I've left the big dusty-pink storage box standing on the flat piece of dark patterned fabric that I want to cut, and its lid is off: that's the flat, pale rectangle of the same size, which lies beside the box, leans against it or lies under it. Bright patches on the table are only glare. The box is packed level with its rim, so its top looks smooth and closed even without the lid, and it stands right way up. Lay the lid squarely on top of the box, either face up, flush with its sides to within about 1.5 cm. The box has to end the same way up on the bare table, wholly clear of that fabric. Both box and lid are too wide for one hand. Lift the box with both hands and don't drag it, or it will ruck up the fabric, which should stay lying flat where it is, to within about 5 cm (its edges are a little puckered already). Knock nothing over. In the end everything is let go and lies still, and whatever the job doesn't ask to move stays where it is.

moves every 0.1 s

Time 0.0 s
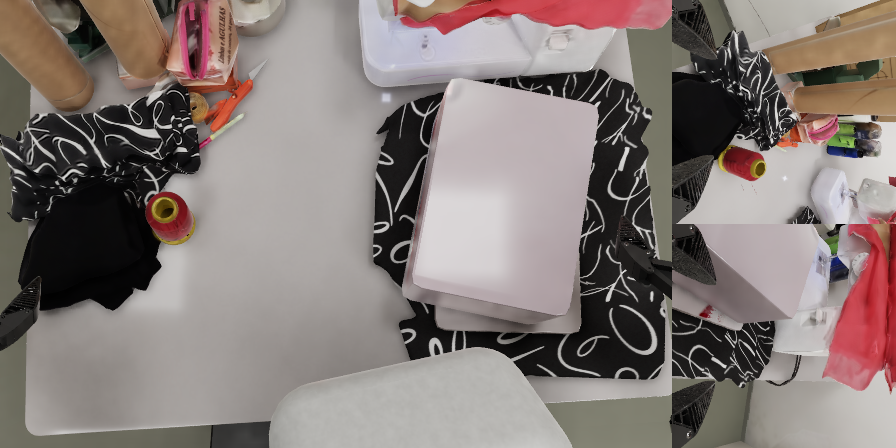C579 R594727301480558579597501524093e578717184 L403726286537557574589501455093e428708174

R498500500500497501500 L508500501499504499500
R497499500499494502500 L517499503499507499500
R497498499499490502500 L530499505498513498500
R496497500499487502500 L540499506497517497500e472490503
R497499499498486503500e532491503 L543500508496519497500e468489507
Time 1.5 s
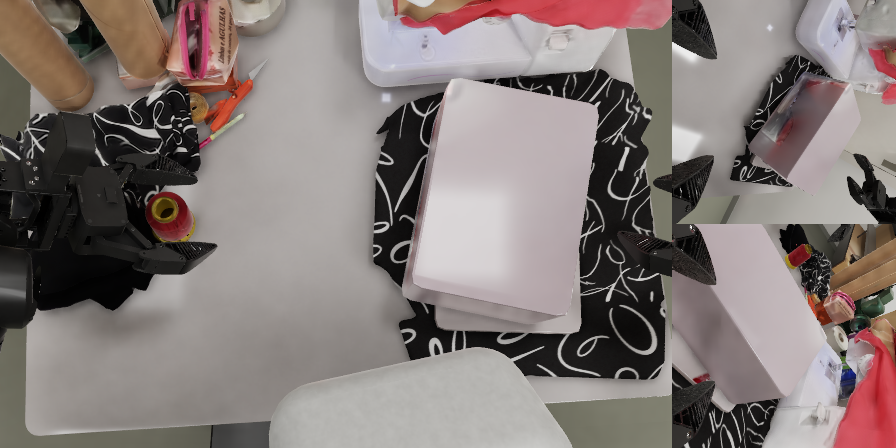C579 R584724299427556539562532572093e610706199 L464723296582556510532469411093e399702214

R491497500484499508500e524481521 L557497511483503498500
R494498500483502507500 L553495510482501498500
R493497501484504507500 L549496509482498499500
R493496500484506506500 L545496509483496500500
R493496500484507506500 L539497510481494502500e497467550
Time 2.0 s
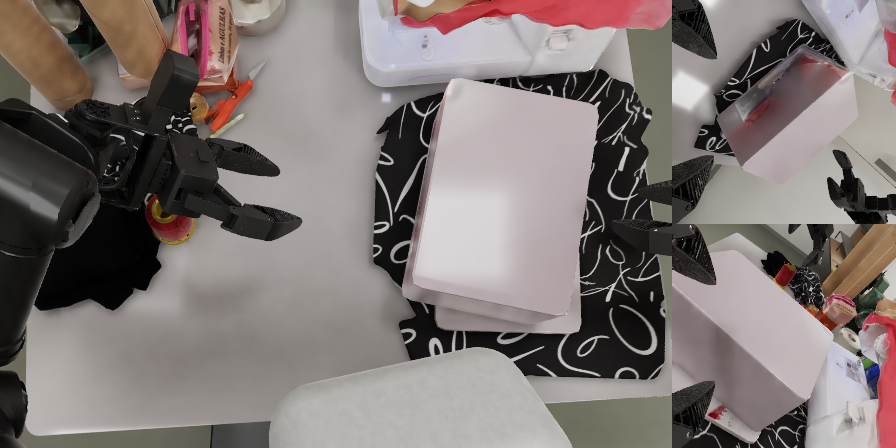C579 R580723298420554526559560554093e618700210 L489723300584554494531443424093e405701241

R494497501485507505500e527468511 L540496510478491503500e502467550
R495498502484507505500 L544494510475489503500e514474549
R498495500481510505500e537448508 L546493512473488504500e517475547
R497493499477512506500e533449510 L549492513472487504500e517474545
R497491499475514507500e526454513 L548494514471487504500e517474541
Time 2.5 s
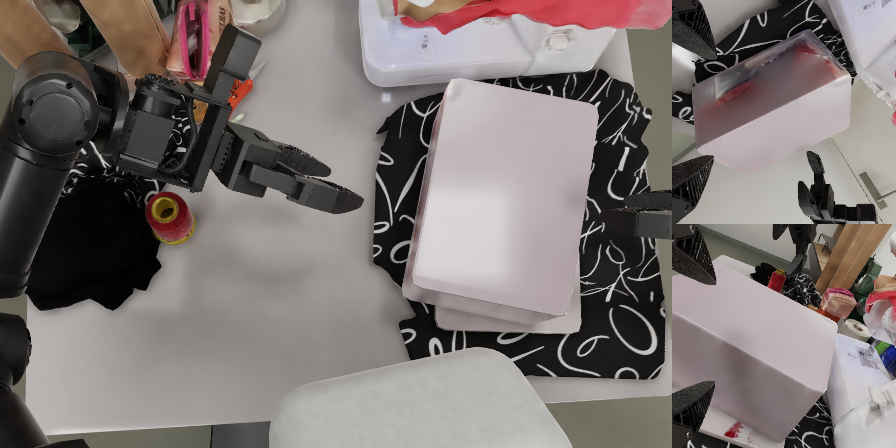C579 R576724298418554521558575532093e627686214 L508721303585552488539424448093e409692257

R498490500474515508500e522457513 L545499514470487506500e519477536
R499490501473515508500e521455512 L541504513473488506500e520483529
R501493501473515507500e519454510 L537507509478490506500
R504497501477513505500e515460507 L526507503486495504500
R506502500482510503500e510471505 L518504501490497501500
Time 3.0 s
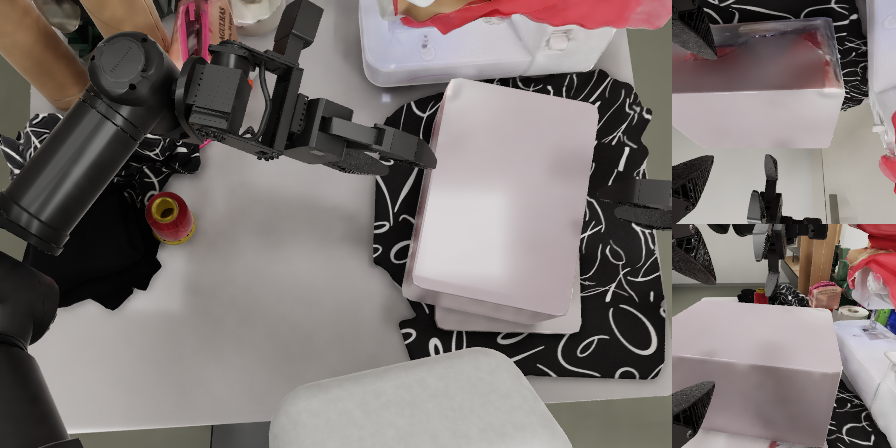C579 R573719298416550519551586497093e634671218 L525720307584552483550415484093e417686268

R505506498492504500500 L509502502495498501500
R500503499 L503501500
hold
hold
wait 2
R496506501 L505506498
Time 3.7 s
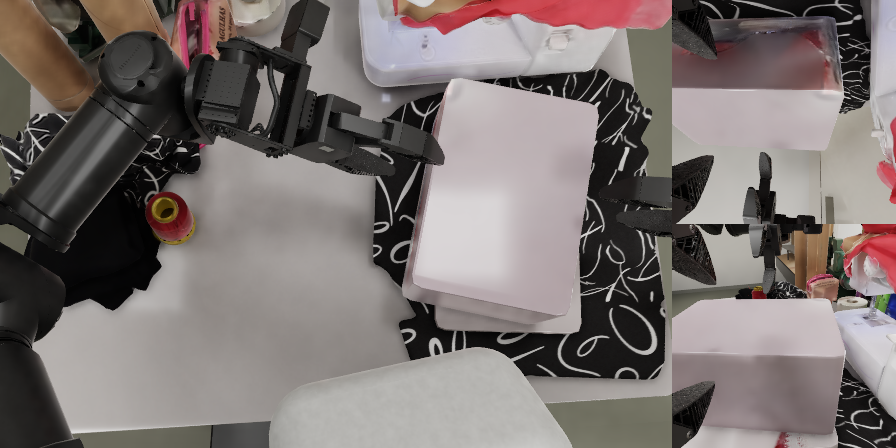C579 R574721298416551518550586490093e635668219 L527721308584552482551415489093e419686269

R492512502 L510512497
R487517501 L514517496
R485520501 L515520496
R485519500e498505503 L514518496
R487517500e499502503 L512516496
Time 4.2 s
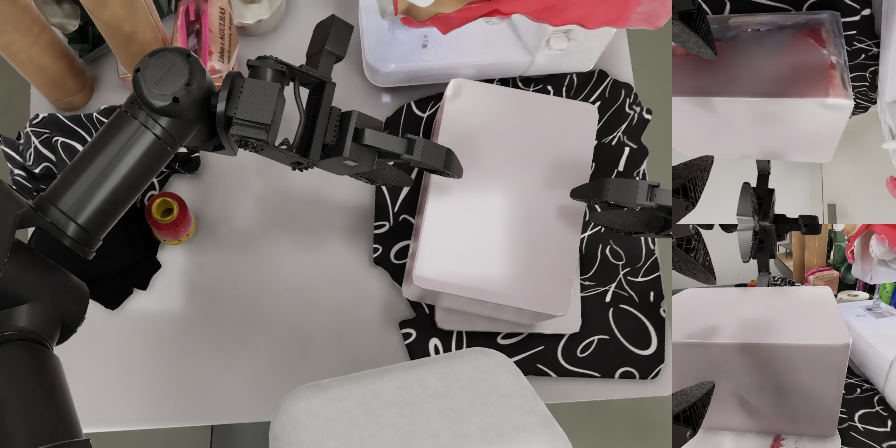C579 R568730299416552519550586490093e634673220 L534729306583552482551415488093e424690269

R491509499 L509509498
R491502501 L508503498
R492499501 L507500499
R492499501 L506500498
R493498501 L506499497
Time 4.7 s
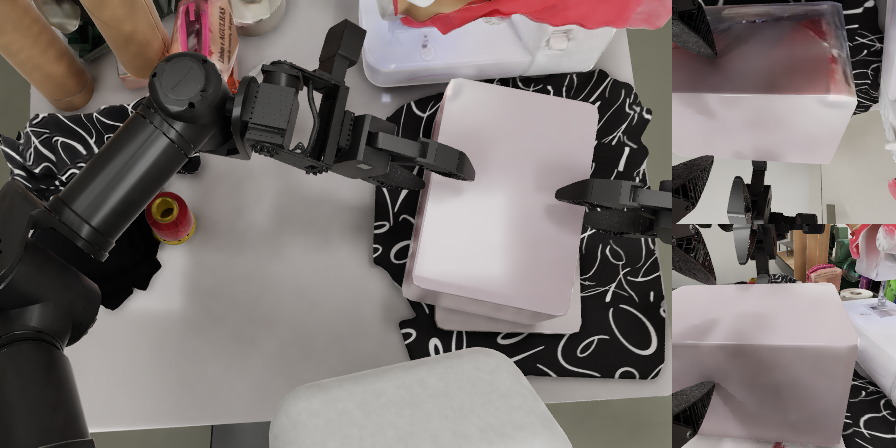C579 R565731300417552519551585489093e633673220 L537730306584552483551415489093e426691269

R493497501 L507499497
R492496501 L508497497
R490494501 L509495496
R489491501e501495503 L510493495
R488489500500499503500e502494503 L512490494
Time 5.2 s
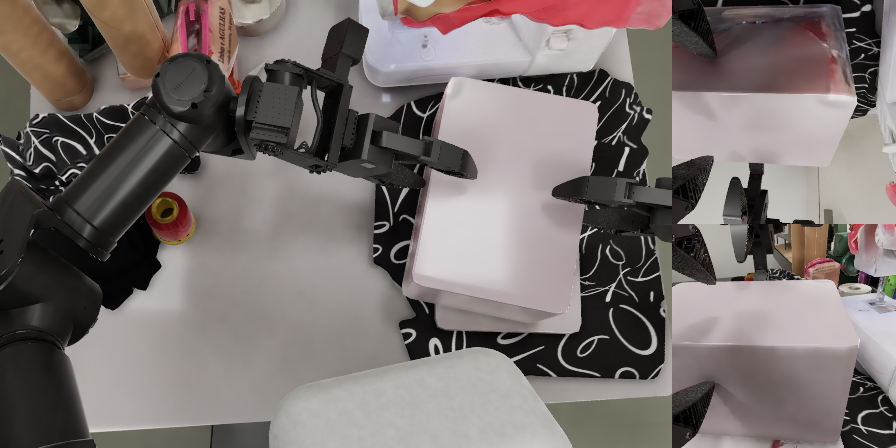C579 R564731300418555519554584488093e634672220 L537731307582554484553416489093e426691269

R488484500500499504500 L511485493499501497500
R488480500501499504500 L511481493499501496500
R488476500502498505500 L510477493499502496500
R487475500501498505500 L510476493499502496500
R488479501501499505500 L510480494500502495500
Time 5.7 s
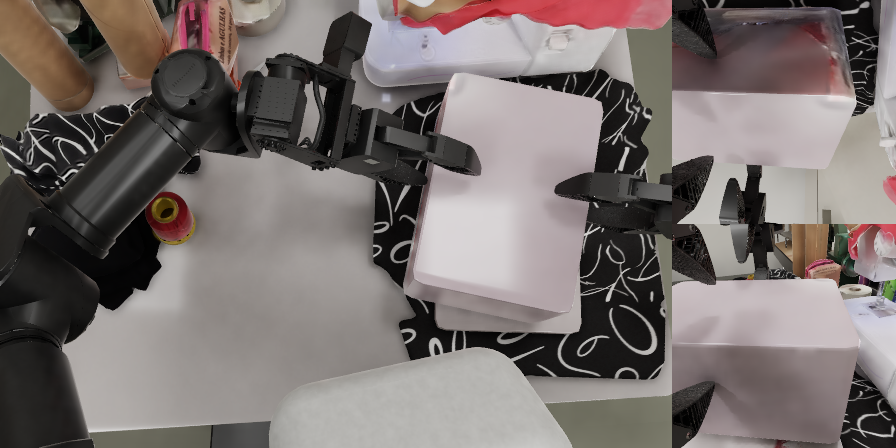C579 R564728300419556518554583488093e635669221 L538728307582555484554417490093e426690269

R488484500502499505500 L510485493500502495500
R488486500501499505500 L510486493499502496500
R488486500501499505500 L510486493499502496500
R488487501501499505500 L510487493499501495500
R488487501501499505500 L510487493499501495500
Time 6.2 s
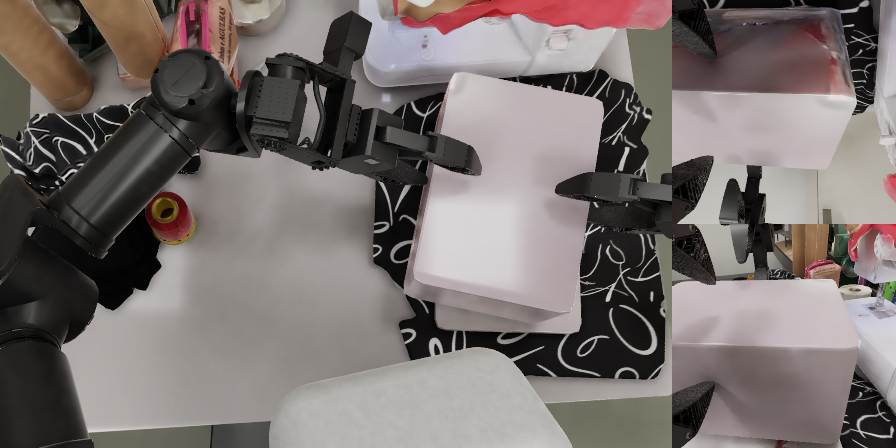C579 R564727300419556518555583488093e635668220 L538727307582555484554417490093e426690269

R488487501501499506500 L510487493499502495500
R488487501501499506500 L510486493499502496500
R488487501502499505500 L510487494500502496500
R488487501502499505500 L510487494500502495500
R488487500501499505500 L510486493499502495500
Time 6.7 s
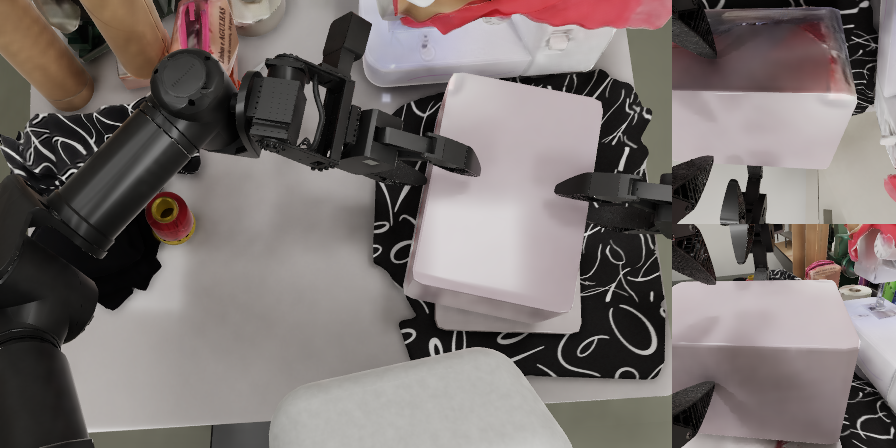C579 R564727300419556518555583488093e635669220 L538727307582555484554417489093e425690269

R488487501501499505500 L510486493499501495500
R488487501501499505500 L511486493499501495500
R488487500501499505500 L510486493499502496500
R488487500501499506500 L510486493499502496500
R488487500501499505500 L510487493499502495500
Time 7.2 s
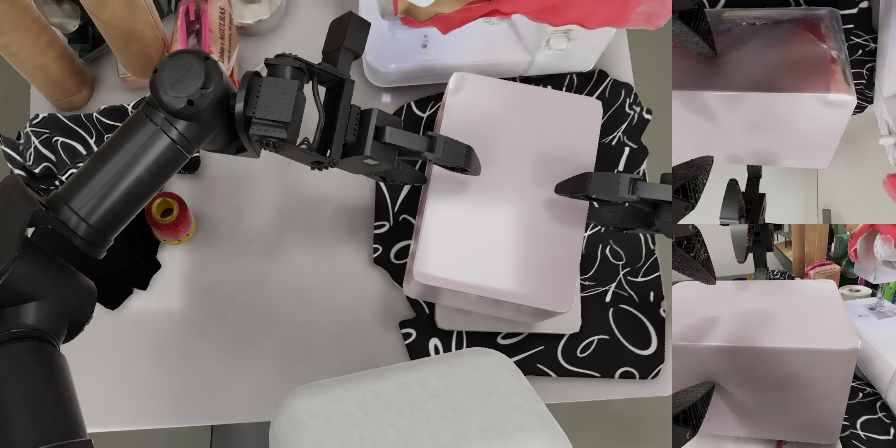C579 R564727300419556518554583488093e635669220 L538727307582555485554417489093e425690269

R489487500501499505500 L511487493499502495500
R489487500501499505500 L511487493499502496500
R489487500501499505500 L511487493499502496500
R489487500501499505500 L511487493499502495500
R488487500501499505500 L510487493499502495500
